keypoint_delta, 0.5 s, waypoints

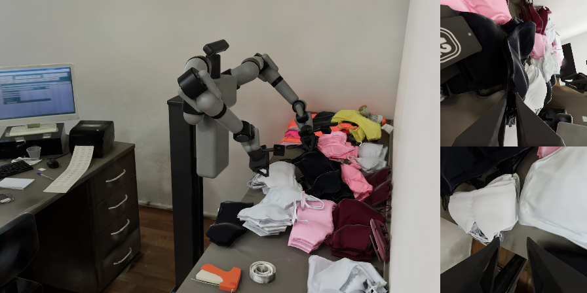R 182 703 1644, 44 83 34, -10 42 -90, 38. L 413 728 1941, 2 48 -88, -48 -77 -43, 11. Base. Camera 849, 0 34 94, 100 0 0

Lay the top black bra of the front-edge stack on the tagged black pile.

R500500500500499503498503495 L581484488444512518431498507 B500500500
